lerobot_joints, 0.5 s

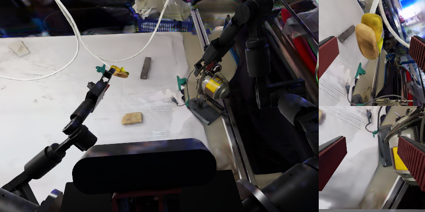R joints -41 65 107 -99 37 128 1, 589 -256 405, 32 16 -93, 44 -90 0, 64. L joints 65 94 -59 -110 35 66 -116, 601 173 390, 93 -24 -27, 13 -46 88, 85. Camera -126 -12 1054, 63 -4 -78, -7 -100 -1
{"right_j1.pos": -40.6, "right_j2.pos": 65.3, "right_j3.pos": 107.1, "right_j4.pos": -98.9, "right_j5.pos": 37.3, "right_j6.pos": 127.6, "right_j7.pos": 1.0, "right_grip.pos": 74, "left_j1.pos": 65.4, "left_j2.pos": 93.7, "left_j3.pos": -59.4, "left_j4.pos": -110.0, "left_j5.pos": 34.7, "left_j6.pos": 66.1, "left_j7.pos": -115.7, "left_grip.pos": 99}

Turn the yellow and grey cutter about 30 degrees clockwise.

{"right_j1.pos": -49.8, "right_j2.pos": 51.3, "right_j3.pos": 122.1, "right_j4.pos": -94.1, "right_j5.pos": 50.8, "right_j6.pos": 130.8, "right_j7.pos": -17.8, "right_grip.pos": 76, "left_j1.pos": 65.4, "left_j2.pos": 93.7, "left_j3.pos": -59.4, "left_j4.pos": -110.0, "left_j5.pos": 34.7, "left_j6.pos": 66.1, "left_j7.pos": -115.7, "left_grip.pos": 100}
